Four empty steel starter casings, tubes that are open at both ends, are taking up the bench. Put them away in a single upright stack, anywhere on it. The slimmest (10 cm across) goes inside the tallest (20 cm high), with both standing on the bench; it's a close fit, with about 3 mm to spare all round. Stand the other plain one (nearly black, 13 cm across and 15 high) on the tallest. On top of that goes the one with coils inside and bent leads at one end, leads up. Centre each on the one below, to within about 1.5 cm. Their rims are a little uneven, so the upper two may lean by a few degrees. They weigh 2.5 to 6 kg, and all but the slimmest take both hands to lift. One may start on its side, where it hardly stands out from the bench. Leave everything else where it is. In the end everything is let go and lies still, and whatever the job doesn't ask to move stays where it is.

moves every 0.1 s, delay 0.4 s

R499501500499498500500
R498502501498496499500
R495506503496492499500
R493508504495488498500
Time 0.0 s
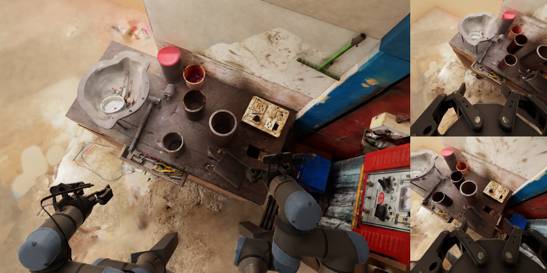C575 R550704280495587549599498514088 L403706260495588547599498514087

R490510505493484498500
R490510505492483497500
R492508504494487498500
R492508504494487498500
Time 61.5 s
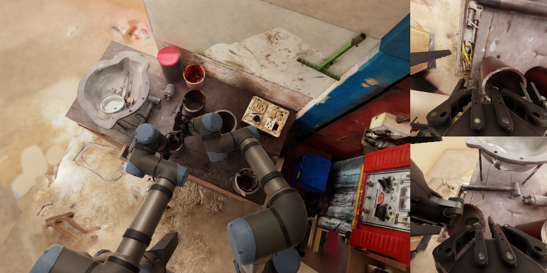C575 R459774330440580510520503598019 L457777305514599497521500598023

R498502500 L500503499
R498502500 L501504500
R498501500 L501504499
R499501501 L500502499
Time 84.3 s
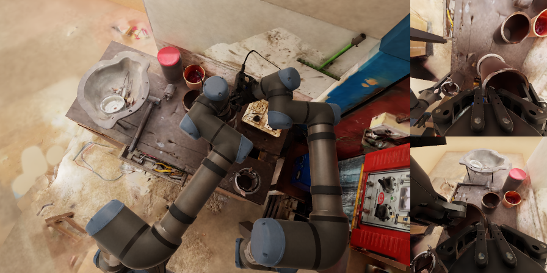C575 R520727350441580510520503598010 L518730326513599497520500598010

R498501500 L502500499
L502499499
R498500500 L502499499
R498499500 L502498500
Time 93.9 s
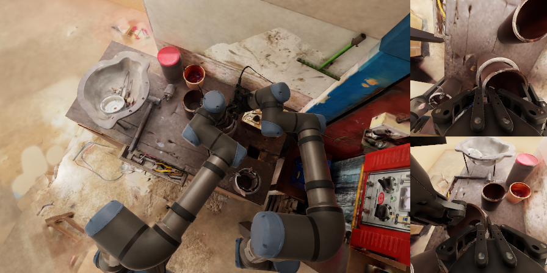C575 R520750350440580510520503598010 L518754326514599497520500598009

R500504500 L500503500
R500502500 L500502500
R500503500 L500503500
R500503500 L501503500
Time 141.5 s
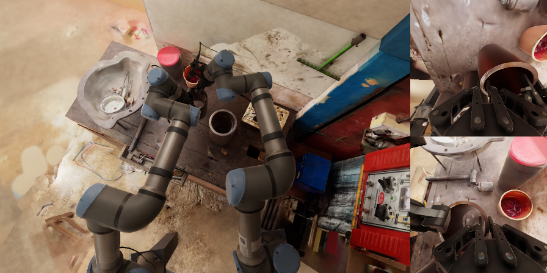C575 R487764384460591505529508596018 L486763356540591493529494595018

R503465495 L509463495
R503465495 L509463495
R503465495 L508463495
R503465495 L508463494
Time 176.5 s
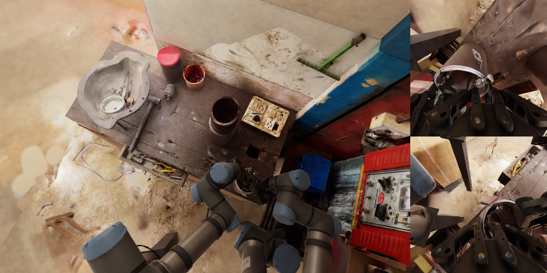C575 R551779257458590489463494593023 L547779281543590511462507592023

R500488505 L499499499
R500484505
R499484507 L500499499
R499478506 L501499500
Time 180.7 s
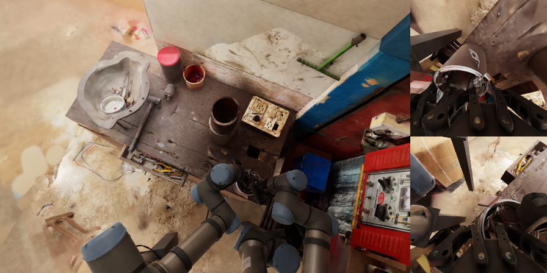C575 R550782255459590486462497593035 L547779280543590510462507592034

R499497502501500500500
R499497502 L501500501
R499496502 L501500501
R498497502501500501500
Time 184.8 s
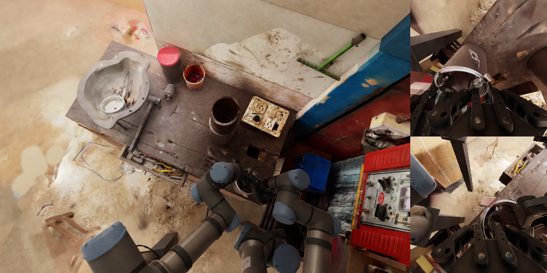C575 R551780256458590487463496593023 L547779281543590510463508592022

R503468500 L499499499
R500482500502500501473 L500500500500500500476
R497487499501500501478 L498498498500500500478
R499479499502500502479 L500498499500500500477
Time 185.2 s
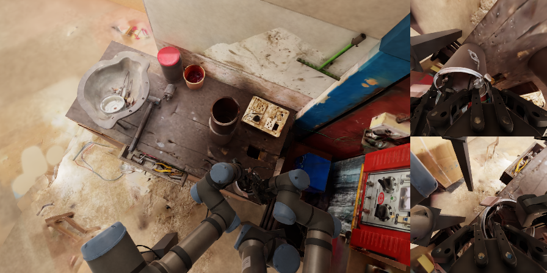C575 R552775256458590487463496593028 L547779280543590509463508593023

R499477500502500502479 L499498499501500500477
R500500500500500500490 L500500500
hold
R500494499
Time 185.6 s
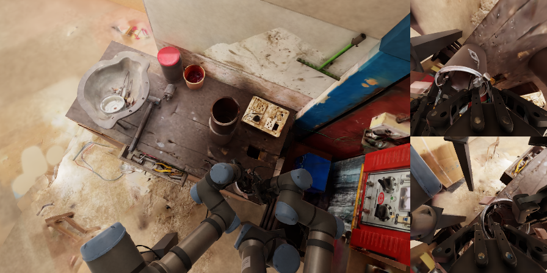C575 R552776255459590486462497593021 L546779279543590509463508593022

R500494500 L500499500
R500495501 L499499499
R500495501 L499499498
R500494501 L500499498
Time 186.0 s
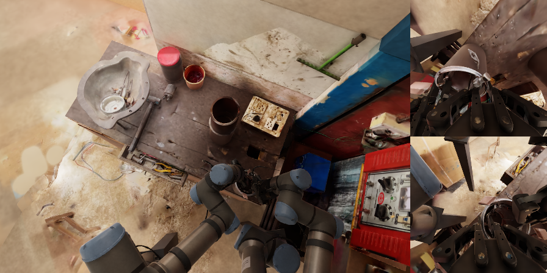C575 R552776255459590486462498593021 L546779279543590510463508593022

R501493500 L502499499
R501493501
R501495502
R501494502
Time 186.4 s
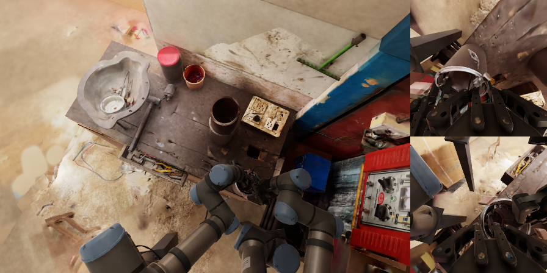C575 R552776254459590485462498592021 L546779279543590510463507593022

R500494503 L501499500
R500496503
R500494503
R500492503
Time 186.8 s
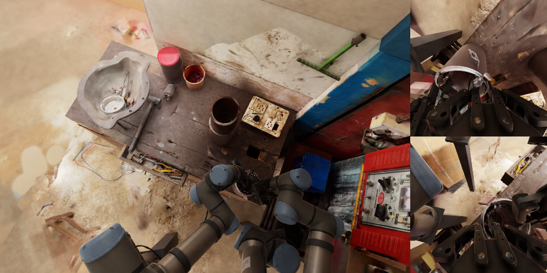C575 R552776254459590485462498593021 L546779279543590510463507593022

R500492504
R500492503
R500492504
R500500500500500500490
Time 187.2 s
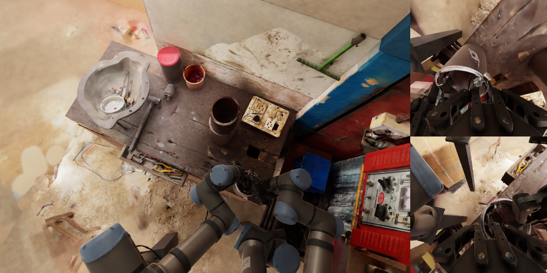C575 R552777254460590484462499592021 L546779279543590510463507593022

R500500500
R500499499 L500500499
R500503497 L499500498
R499503499
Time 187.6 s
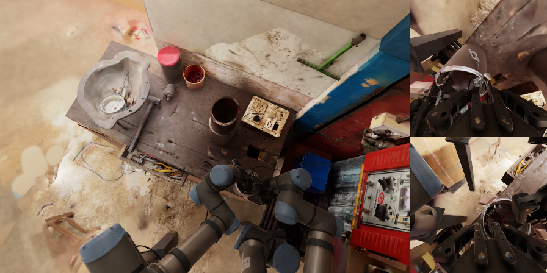C575 R552776254460590484462499593021 L546779279543590510463507593022

R499507497
R499507497 L500500500
R502503495 L500499500
R502504496
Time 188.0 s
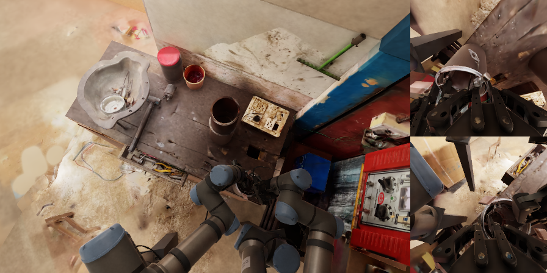C575 R552777254459590485462498592021 L546778278543590510463507593022

R502498495
R501504493
R501502492 L501500501
R501502494 L502500501
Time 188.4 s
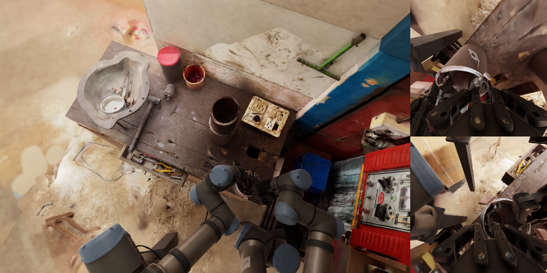C575 R552776254460590484462499592021 L546778278543590510463507593022

R497502498 L502500501
R498503496 L502500499
R497502498
R496502498499500500514 L501500501500500500514
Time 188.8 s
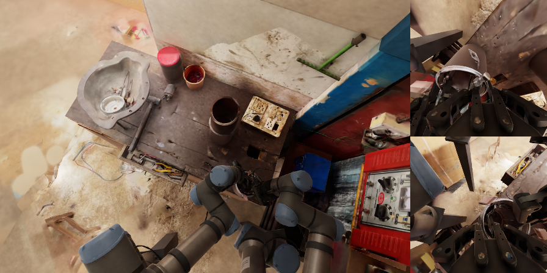C575 R552776254460590485462499592021 L546778278543590510463507593022

R496502498499500500514 L501500501500500500513
R500500500500500500514 L500500500500500500513
R500500500500500500507 L500500500500500500508
R503500501
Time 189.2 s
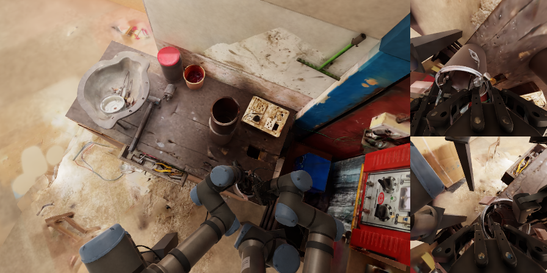C575 R553776253460590486462498593021 L547778278543590510463508593022

hold
hold
hold
R499501500
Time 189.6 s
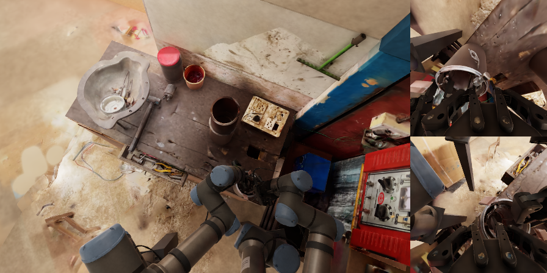C575 R552777254460590486462498593035 L547778278543590510463507593035

R498502500 L500501501
R497502500501500501500
R497502500
R497502500 L500501501
R498502500501500501500 L500501502
R497502500 L500501502
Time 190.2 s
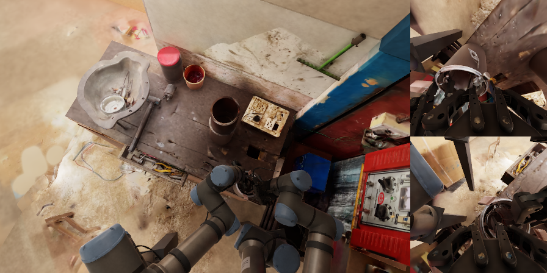C575 R552777254460590486462498593035 L547778278543590510463507593035

R497501500 L500501501
R497501500501500501500 L500501501
R497502500 L500501501501499500500
R498502501 L500501501
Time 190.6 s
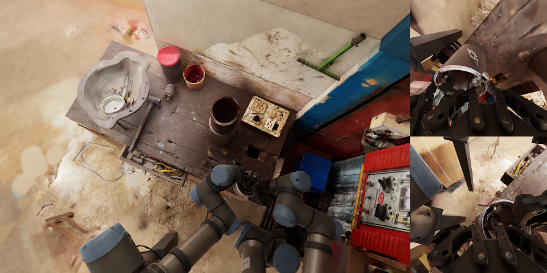C575 R551778254458590487462496593035 L547779279543590510463507593035

R498502501501500501500 L500502501
R498501500
hold
hold
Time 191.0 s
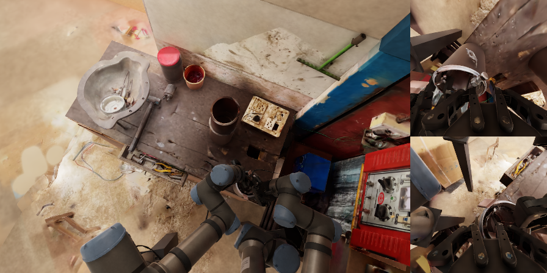C575 R550778254458590488462495592035 L547779279543590511462507592035

hold
R500500500500500500491 L500500500500500500491
R500500500500500500491 L500500500500500500491
R500500500500500500492 L500500500500500500491
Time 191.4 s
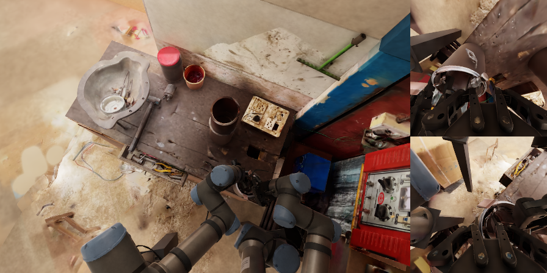C575 R550779254457590489462494592035 L547779279543590511462507592035

hold
hold
hold
hold
hold
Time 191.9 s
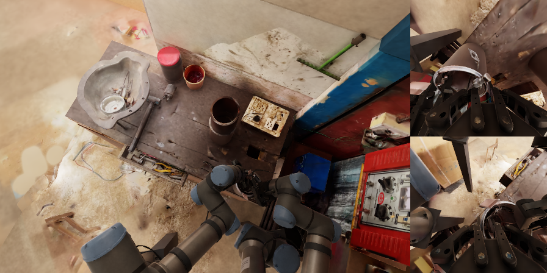C575 R550779254457590488462494592026 L547779279543590511462507592026

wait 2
R500500500500500500474 L499500501500500500474
R500500500500500500474 L499500501500500500474
R500500500500500500474 L499500501500500500474
L499500500500500500477
L499500500500500500477
L499500500500500500477
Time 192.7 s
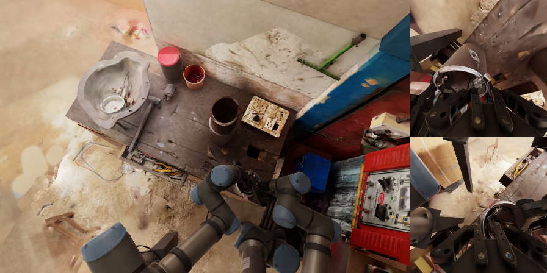C575 R550779254457590489462494592026 L547779279543590511463507593023

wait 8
L500498500
L501497500
L501497500
R499499500 L501497501
L502496501
L502496501
L502495501501500499490
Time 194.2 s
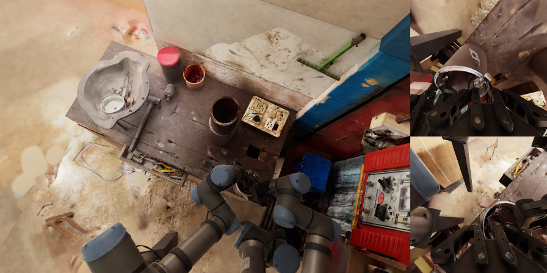C575 R550779254457590489462494592026 L547779279543590510463507593023

L502495501
R500499501 L503494501
L503494501
L503493501501500498490
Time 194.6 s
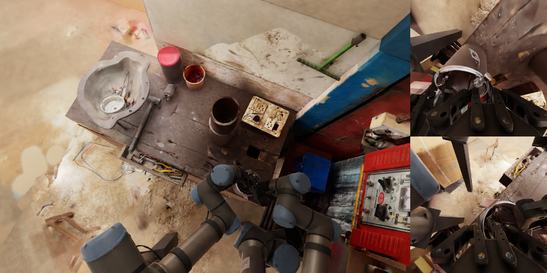C575 R550779254457590489462494592025 L547779279542590510463507593023

L503493501
R499498501 L503492501
R500498501501500500490 L504492501
R500498501 L504491501
R500498501 L504491501
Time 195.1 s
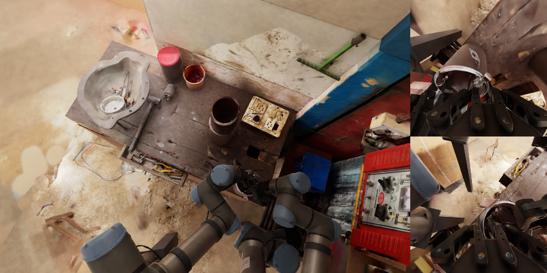C575 R550779254457590488463494593025 L547779279542590510463507592023

R499498500 L503491501
R499498500 L503491501
R499497500 L504491501
R499497501 L504491501
